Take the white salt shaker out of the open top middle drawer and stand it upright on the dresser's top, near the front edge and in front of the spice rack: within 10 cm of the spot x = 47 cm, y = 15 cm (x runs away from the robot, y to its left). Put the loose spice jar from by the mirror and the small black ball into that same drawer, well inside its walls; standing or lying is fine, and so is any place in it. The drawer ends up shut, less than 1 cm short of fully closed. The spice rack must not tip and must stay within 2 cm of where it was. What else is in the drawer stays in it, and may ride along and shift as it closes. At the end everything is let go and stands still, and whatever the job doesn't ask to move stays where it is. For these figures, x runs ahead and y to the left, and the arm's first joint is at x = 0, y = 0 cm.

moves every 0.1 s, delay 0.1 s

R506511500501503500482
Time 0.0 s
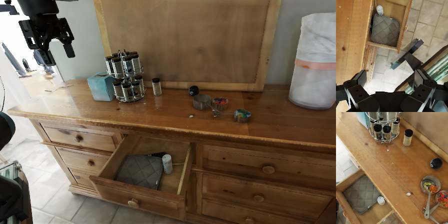C533 R424528363501600498496498400085

R513521501501505501482
R526544501503514502482
R537563502504521503490
R547580502506531504500
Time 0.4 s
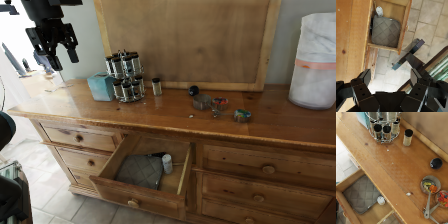C533 R428534364501600500489500401067

R553591502507539505500
R554594502509546506500
R554595502510550506500
R551592502510552507500
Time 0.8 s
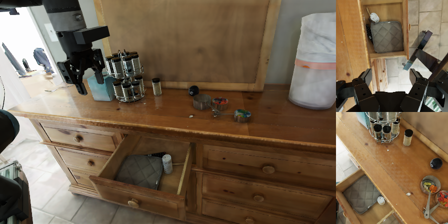C533 R441555365498600507457505410067

R550589502510553507500
R548587502510553507500
R547585502511554507500
R547585502511554507500
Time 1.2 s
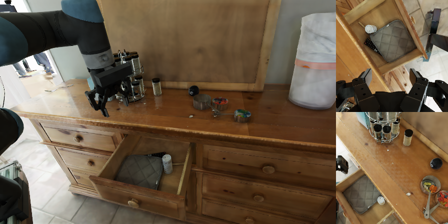C533 R454575366498599516422509438067

R546585503511554507500
R547588503511554507500
R548590504511553507500
R550596505510552507500
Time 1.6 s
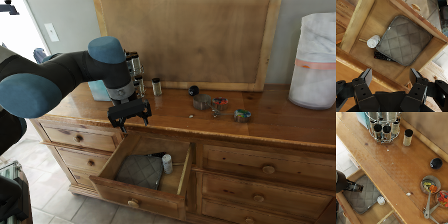C533 R465593367502597524404508474067

R551600506510551506500
R546598508509544506500
R540594510508538505500
R529579511506527504500
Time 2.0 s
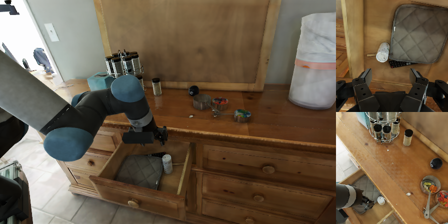C533 R479618369509595530402503520067

R520565511504519503500
R511545509503512502500
R505528506501507501500
R501516504501503501500
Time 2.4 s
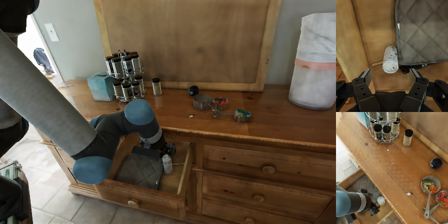C533 R484632371512594532406501534067

R500509502
R499505501
R499503501
R499502501
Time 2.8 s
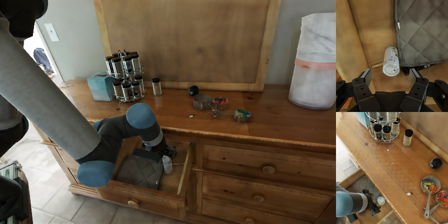C533 R484635371512594532407500536067

hold
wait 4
R501508504
R503516508
R506529513
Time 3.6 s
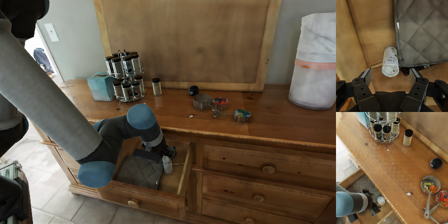C533 R484636372512594532407499536067

R508540517
R508544518
R508546517
R506540514
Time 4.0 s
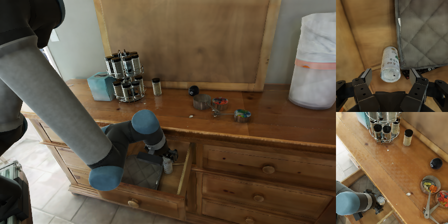C533 R485644375512594532407499536067

R505533511
R503523507
R502514504
R501508502
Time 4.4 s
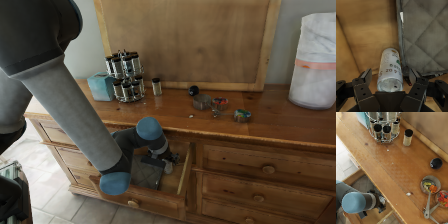C533 R486652379512594532407499536067

R501504500
R501502500
hold
hold
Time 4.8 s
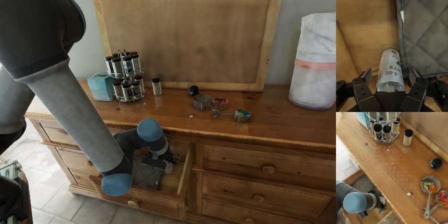C533 R487653379512594532407499536067

hold
hold
R500499500500500500460
R500499500500500500460
R500499500500500500460
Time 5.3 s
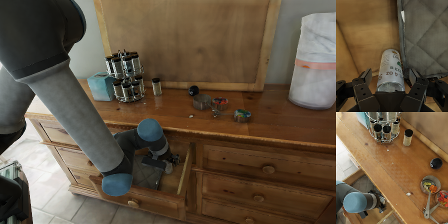C533 R487653379512594532407500536066

hold
R500499500500500500460
R500499500500500500462
R500487500500500500463
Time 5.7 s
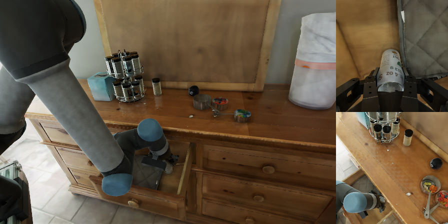C533 R487653379512594532407500536037

R500476500500500500463
R495464496
R491455492
R480448486
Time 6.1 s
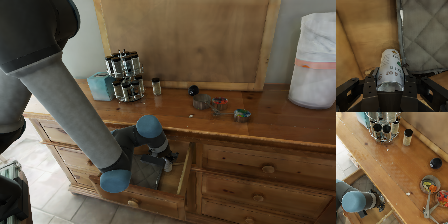C533 R486647379512594532407499536037

R472444482
R457433483500499499490
R445424487
R435416493500498500490
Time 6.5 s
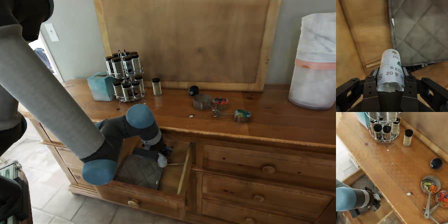C533 R480635375512594532406500535037

R429411499500497500490
R426409505500497500490
R424408509500496500490
R424409519500496500490
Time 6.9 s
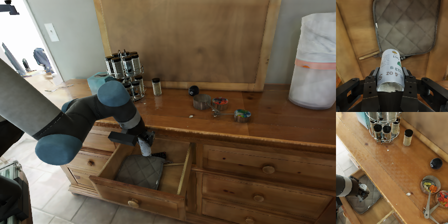C533 R462611374511594532406500533037

R424410527500496500490
R428419544500497500490
R432428559500497500490
R442445572
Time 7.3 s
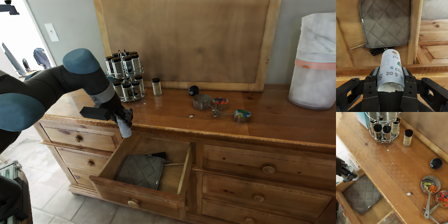C533 R447592380510594532405500531037

R452459581500497500490
R462474582
R470484580
R477496570
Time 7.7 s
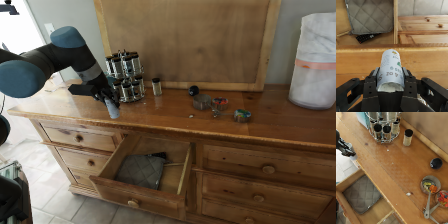C533 R433581401509594532404500528037

R482505560
R488518542
R493528527
R497529515
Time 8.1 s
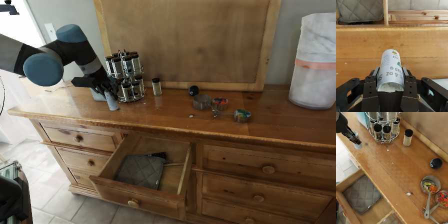C533 R428583414509594532404500528037

R499528507
R500521503
R500514501
R500509500
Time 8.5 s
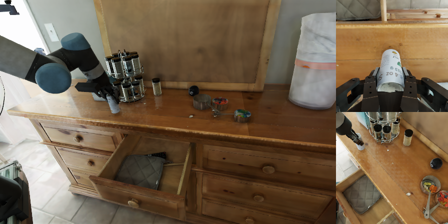C533 R428588415509594533404500528037

R500505500
R500504500
R500502500
hold
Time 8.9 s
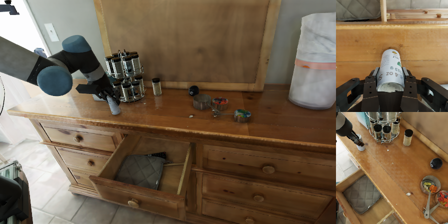C533 R428589415509594533404500528037

hold
hold
hold
R500500500500500500531
R500499500500500500531
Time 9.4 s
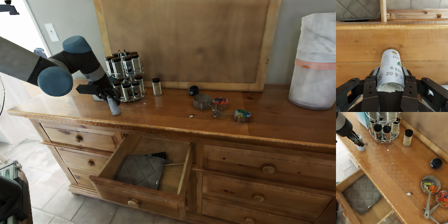C533 R428590415509594532404500528037

R500499500500500500531
R500499500500500500531
R500489500501500499523
R500479500501500499509
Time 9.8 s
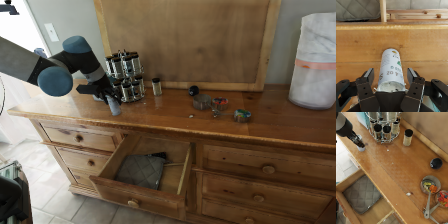C533 R428590415509594532404500528068

R501467501
R501459501500499500500
R507460503500496500500
R513463506500493500500
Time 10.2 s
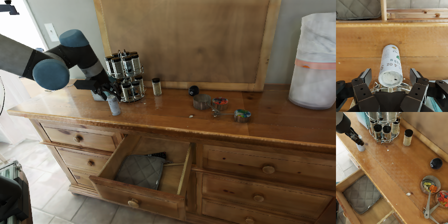C533 R428582415509594532404500527068

R521469509500488499500
R528475512499484499500
R537479516499477499500
R544483518498471499500
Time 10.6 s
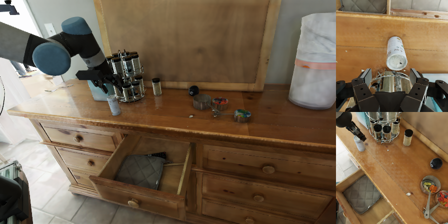C533 R433575418506594533401501517068

R550486521498464499500
R554488523498458499500
R555490525497454499500
R556491527497452499500
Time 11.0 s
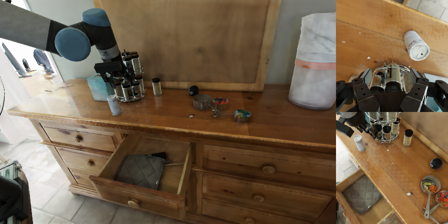C533 R443572422499595531400501491068

R555492530497451499500
R554493532497450499500
R553494538497450499500
R553494544497450499500
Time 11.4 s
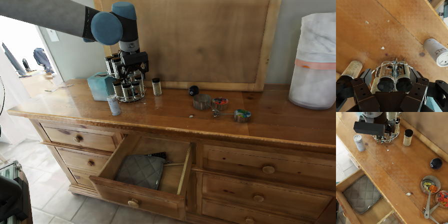C533 R458570431486596525415502447068

R554495555497454499500
R555496564497458500500
R551498566498469500500
R546500565499480500500
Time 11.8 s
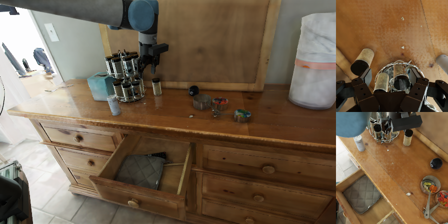C533 R471568444479597516440500420068

R533507552499489500500
R523513540500495500500
R513512526
R507510515
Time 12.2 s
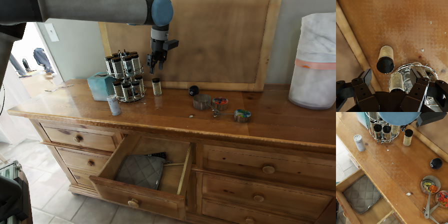C533 R478569456478597513448500415068

R504507508
R502504504
R501503502
R501502502
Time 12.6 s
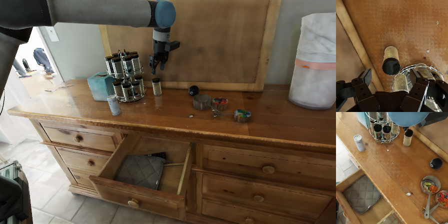C533 R479571458478597513448500415068

R500502501
hold
hold
hold
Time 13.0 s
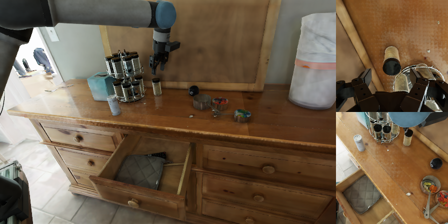C533 R479571458478597514448500415068

hold
R497509501
R494518502
R491531503
R488542504
R487546505
R487548505
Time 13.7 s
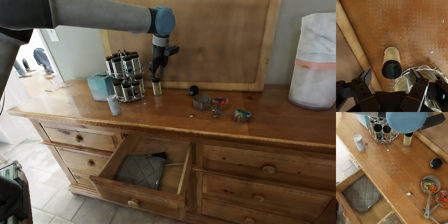C533 R477579459478597514448500415068

R489541505
R491534504
R494523503
R496515501
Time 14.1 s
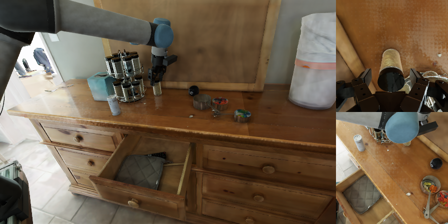C533 R475587460478597514448500415068

R498508500
R499504500
R499502500
hold
